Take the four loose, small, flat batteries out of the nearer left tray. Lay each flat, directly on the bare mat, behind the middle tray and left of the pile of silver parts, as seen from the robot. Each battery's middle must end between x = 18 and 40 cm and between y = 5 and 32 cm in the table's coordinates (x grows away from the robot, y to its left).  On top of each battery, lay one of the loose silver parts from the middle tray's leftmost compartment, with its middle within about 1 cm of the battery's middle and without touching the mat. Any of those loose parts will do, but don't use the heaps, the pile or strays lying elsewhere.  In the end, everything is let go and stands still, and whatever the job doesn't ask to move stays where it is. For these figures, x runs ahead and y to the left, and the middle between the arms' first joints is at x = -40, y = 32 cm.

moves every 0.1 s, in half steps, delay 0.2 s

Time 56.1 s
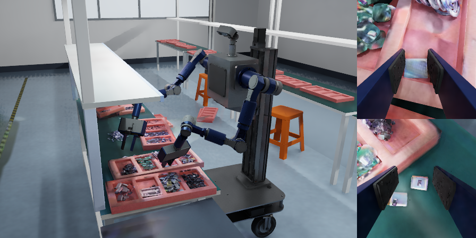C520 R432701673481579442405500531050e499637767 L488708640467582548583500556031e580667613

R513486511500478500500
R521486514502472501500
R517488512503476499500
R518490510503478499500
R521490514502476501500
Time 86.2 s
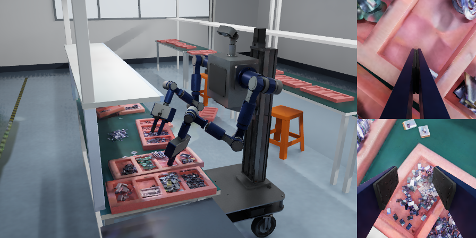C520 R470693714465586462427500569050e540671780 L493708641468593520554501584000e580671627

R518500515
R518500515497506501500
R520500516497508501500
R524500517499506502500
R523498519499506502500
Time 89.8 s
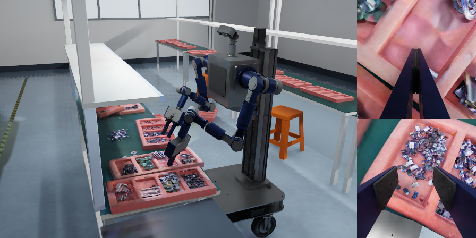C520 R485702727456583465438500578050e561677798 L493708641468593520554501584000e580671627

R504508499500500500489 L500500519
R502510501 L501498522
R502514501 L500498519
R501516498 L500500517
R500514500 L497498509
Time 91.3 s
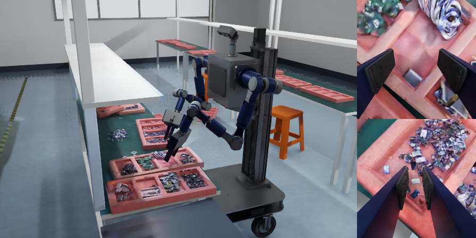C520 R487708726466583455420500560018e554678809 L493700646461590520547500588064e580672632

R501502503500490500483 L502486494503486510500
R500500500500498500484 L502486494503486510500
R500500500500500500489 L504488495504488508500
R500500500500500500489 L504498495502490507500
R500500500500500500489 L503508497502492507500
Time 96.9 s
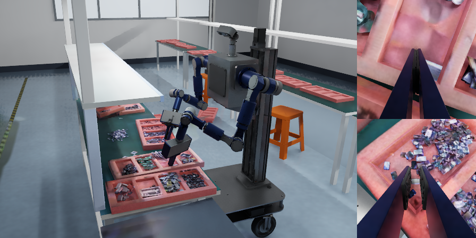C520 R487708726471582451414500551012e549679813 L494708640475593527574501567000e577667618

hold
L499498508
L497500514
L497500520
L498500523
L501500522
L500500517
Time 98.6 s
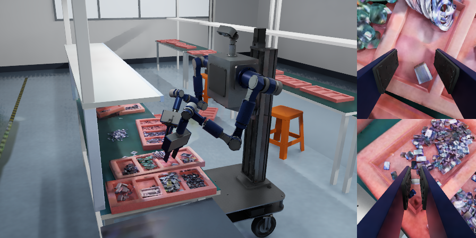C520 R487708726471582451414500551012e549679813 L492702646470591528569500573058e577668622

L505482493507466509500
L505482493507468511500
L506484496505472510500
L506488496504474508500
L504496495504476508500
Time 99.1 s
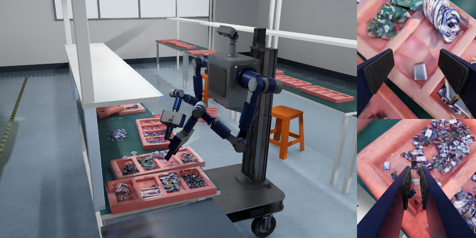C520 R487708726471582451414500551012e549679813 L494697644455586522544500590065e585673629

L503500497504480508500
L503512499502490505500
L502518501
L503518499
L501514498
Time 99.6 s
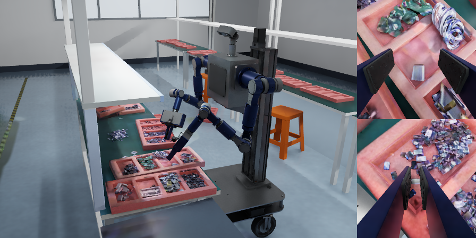C520 R487708726471582451414500551012e549679813 L494697644446583517529499596065e592676635

L500512500
L500508500
L500508500
L500508500
L500510500
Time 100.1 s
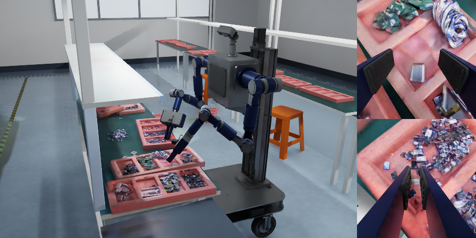C520 R487708726471582451414500551012e549679813 L494700644446583517529499596065e594677635

L501508498
hold
hold
hold
hold
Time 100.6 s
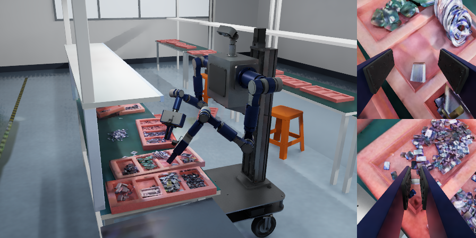C520 R487708726471582451414500551012e549679813 L494702644446583517529499596065e595677635

L506502502499504502470
L509504503499506502470
L510510501500504500488
L508514503
L506518502
L502520501500502500500
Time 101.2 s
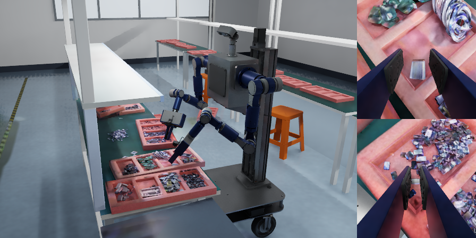C520 R487708726471582451414500551012e549679813 L496703644446582518532500595037e597678635

L500518500
L502514501
L502512501
L500510500
L500506500501500503500
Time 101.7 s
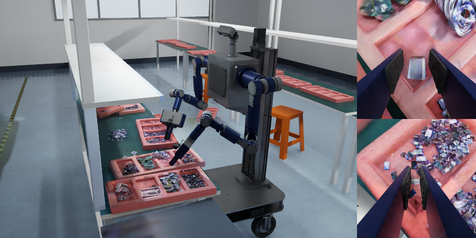C520 R487708726471582451414500551012e549679813 L496707645446582519533500595036e600678634

L500504500
L500504500
hold
L502502501498500499476
L502502501498500499476
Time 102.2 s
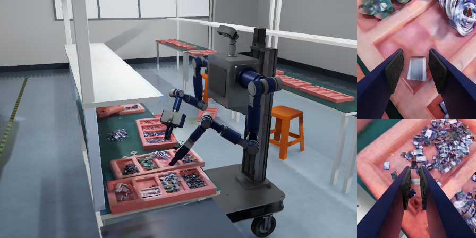C520 R487708726471582451414500551012e549679813 L496708644445581519532500595035e602679635

L502502501501502498490
L502502501501500498491
L500500500500500500491
hold
hold
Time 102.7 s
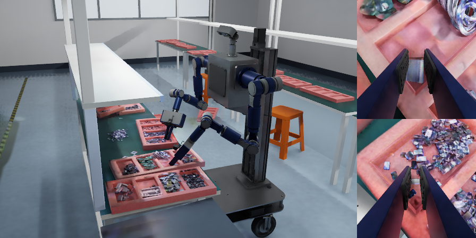C520 R487708726471582451414500551012e549679813 L496708644445581519533501595021e601679634

hold
L497490503
L492482506
L493468502
L496456499
L492440504
L488428511
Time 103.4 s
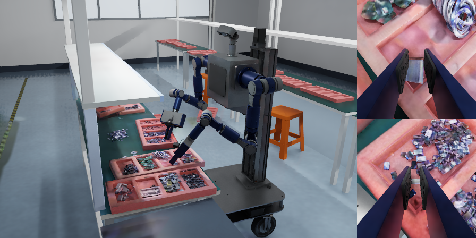C520 R487708726471582451414500551012e549679813 L496705645446582519533500594021e598678634

L470440525501502504490
L453458536
L452468538501502504490
L452482540
L448494545502500505490
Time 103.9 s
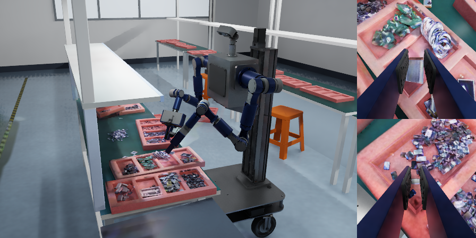C520 R487708726471582451414500551012e549679813 L489691651445581520534500594021e586675636

L447496547502500505490
L445496546502502505490
L445496546
L445496546501500504490
L445496546500500506490
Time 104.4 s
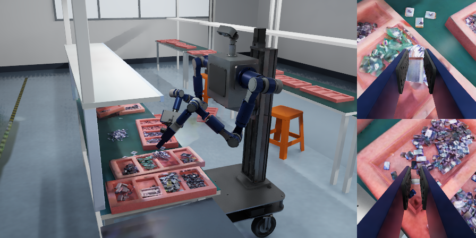C520 R487708726471582451414500551012e549679813 L476690663443579522535499594021e578671642

L445496546502502507490
L445496546502502505490
L445496546501500504490
L445494546501500504490
L445496546502502505490
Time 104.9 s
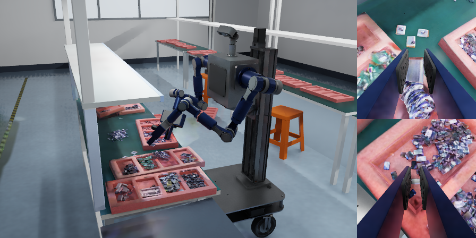C520 R487708726471582451414500551012e549679813 L462691676440577523536500593021e570666648

L445496546502502505490
L445496546501500504490
L445494546500500506490
L445494546502502507490
L445496546
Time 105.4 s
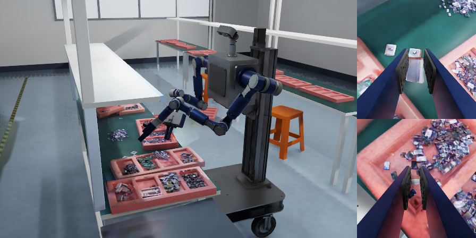C520 R487708726471582451414500551012e549679813 L449691688438574524536500593021e562659654

L451496542501502504490
L452508540
L452520538502500505490
L467514528
L479520518
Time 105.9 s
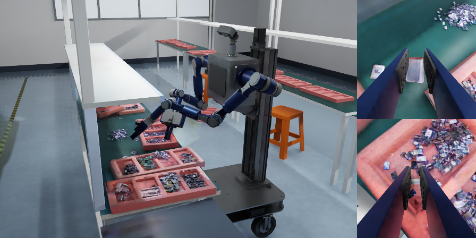C520 R487708726471582451414500551012e549679813 L436693700436572526537500593021e554649658

L483528513
L486528510
L490512505
L493510502
L495514502
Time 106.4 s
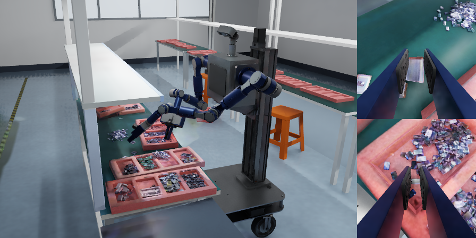C520 R487708726471582451414500551012e549679813 L431700704435571526537500593021e550644660

L495516502
L495512502
L496506501
L497506501
L497506501
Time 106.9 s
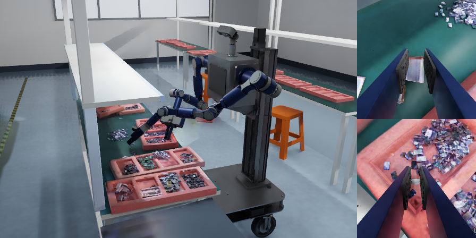C520 R487708726471582451414500551012e549679813 L430704705435571526537500593021e549642661

L496506501
L496506501
L497502501
hold
hold
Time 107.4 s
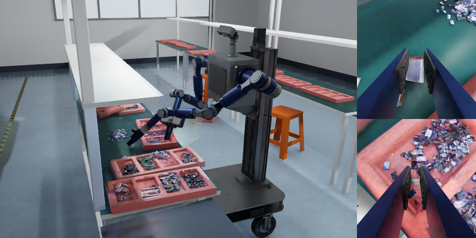C520 R487708726471582451414500551012e549679813 L430706705435571526537500593021e548640661

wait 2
L498504499499502502490
L498512499
L500516500
L500516500
L498512499
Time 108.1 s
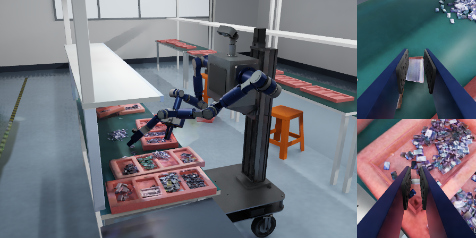C520 R487708726471582451414500551012e549679813 L430708705435571527538500592021e548640661

L498508499
L498502499500500500514
L500500500500500500514
R501492498 L500498500500500500506
R501486498
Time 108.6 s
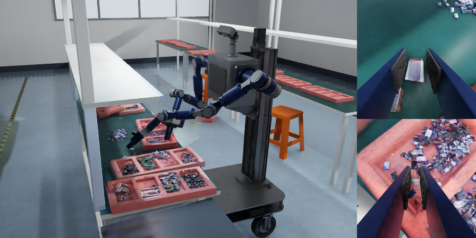C520 R487708726471582451414500551012e549679813 L430710705435571526538501592031e547638661

R498478499 L500492500
R496472499 L500484500
R496470499 L501482498
R498480499 L503488499
R491484497 L503486497
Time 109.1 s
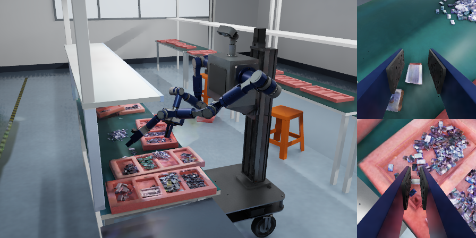C520 R487704727472583452414500551012e546678811 L429707705434570527538501592034e548639661

R481484493 L501482496
R477482492 L502480494
R479482493 L504480495
R479480495 L504480495
R479480495 L504480495
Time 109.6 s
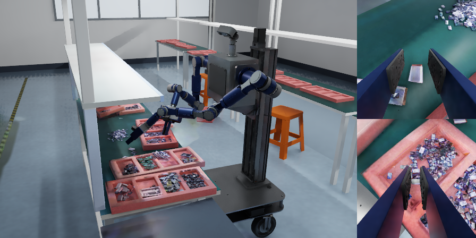C520 R483699725471583452414500551012e541678807 L430702704434570527538500593034e549642660

R477488492 L505480491
R474494491 L508480490
R473496493 L508480490501502498500
R473496493 L506480489
R473496493 L506478489
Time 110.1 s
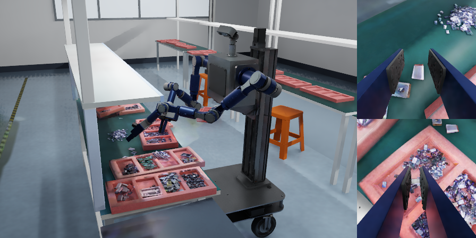C520 R477696724471583452414500551012e536676803 L431696702434570527538500592034e551645659

R471496492 L506478489
R471496492 L508480488498502499500
R475496491 L508482490
R475498491 L509486486501504498516
R473500493 L511490481499506497516
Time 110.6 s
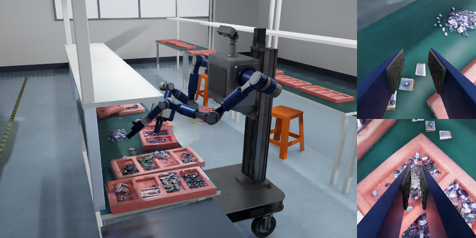C520 R470696722472583452414500551012e530675801 L433691700435571527539500592034e551646658

R473500493 L512490479499504497505
R473500493 L512490479499504496500
R473500493 L514490479499506496500
R473500493 L512490479499506497500
R472498490 L512490479499504497500
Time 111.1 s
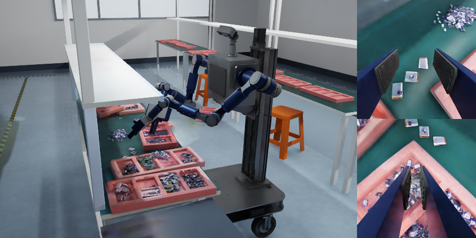C520 R463696720472583452414500551012e526673798 L436688695438573530544500590050e552648654

R477498492 L510490482499504497500
R477500494 L510494482499506497500
R475502493 L512496479497506497500
R473500493 L514498478497506497500
R471500492 L514498478497506497500
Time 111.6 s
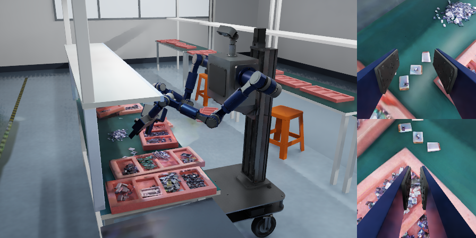C520 R457696718472583452414500551012e522671796 L439686690442575532548500588050e551648650

R472500490 L515498476499506497500
R474500491 L512496477499506497500
R480500495 L510498484
R482502496 L510498484499504497500
R479506493 L510498482497506497500
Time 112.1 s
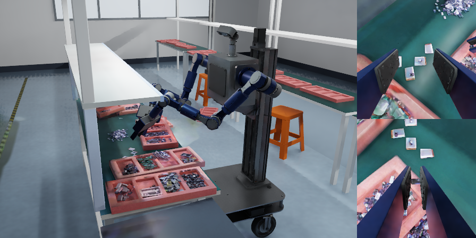C520 R450696716472583452414500551012e518668794 L442685684445577533552500585050e551649646

R479506493 L511498481497506497500
R480506495 L510496484499506497500
R482506496 L510498484
R485504495 L509498486499504497500
R489502496 L506498489
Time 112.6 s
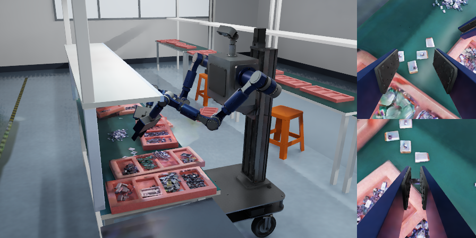C520 R445698715472583452414500551012e515667793 L445685680449579534556500583050e551649643

R492506497 L506498489
R492510497 L506498489498502499500
R492510497 L505500491499504497500
R494508498 L505498491
R494506498 L505498491
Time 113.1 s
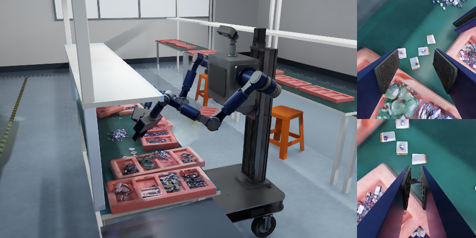C520 R442700714472583452414500551012e514666792 L446684677451580535558500581050e551649641

R494506498 L505500493498502499500
R496506499 L504498495
R496506499 L505498493500504500500
R494506498 L505498493
R496504499 L502500494
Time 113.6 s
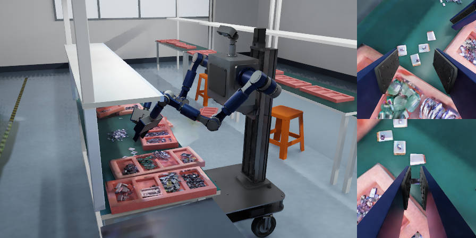C520 R441701714472583452414500551012e514666792 L448684675453581535560500580050e550648639

R498504499 L501500496499502497500
R498506499 L504500495
R498506499 L505498493
R496508499 L505498493
R496508499 L505498493498502499500
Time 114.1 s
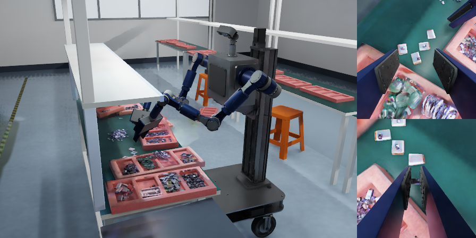C520 R440703713471583452414500551012e514665792 L448684674454581536561500579050e550648638

R498506499 L504500495
hold
hold
hold
hold
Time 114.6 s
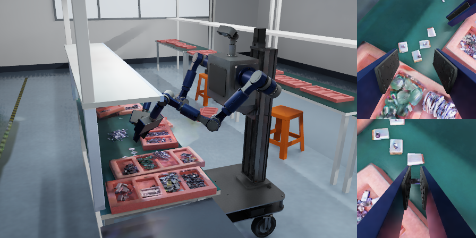C520 R439704713471583452414500551012e514665791 L449684673455582535561500579050e550648637

R495502490
R488504479
R491502484
R491502484
R487504478
R486504474
R488504474
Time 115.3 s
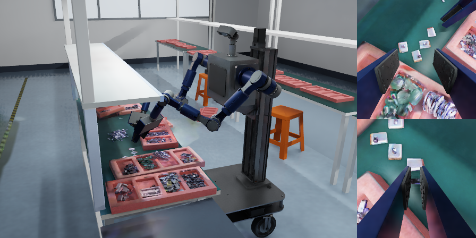C520 R437705709472583452414500551012e512664789 L449684673455582535562500579050e550648637

R493502485
R492504487
R490510481
R487512478
R492516487
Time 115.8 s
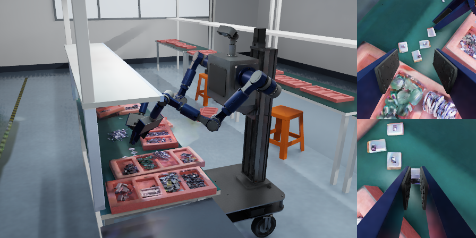C520 R434707704472583452414500551012e511661785 L449684673455582535562500579050e550648637

R498520493
R499518497
R500512500
R500510500
R500508500
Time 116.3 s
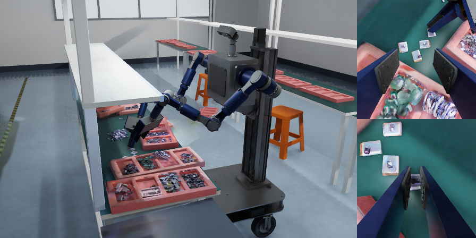C520 R432710701471583452414500551012e510659783 L449684673455582535562500579050e550648637

R500504500500500500515
R500500500500500500515
R500498500500500500507
hold
R500488500
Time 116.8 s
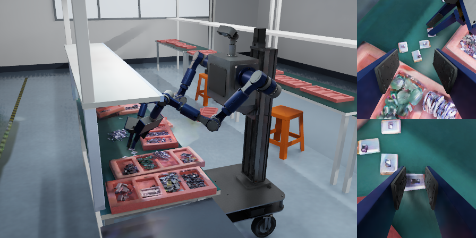C520 R432711701471583452414500551026e510659783 L449684673455582535562500579050e550648637

R499478502
R500472500
R500470500
R500470500
R500470500
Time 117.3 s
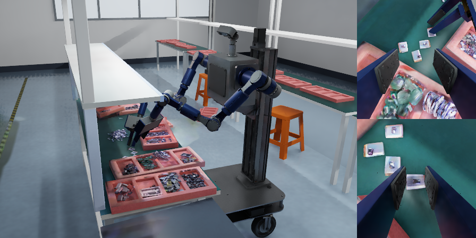C520 R433707701471583452414500551026e510659783 L449684673455582535562500579050e550648637

R501480498
R505482498
R508476496
R508472496
R508472496
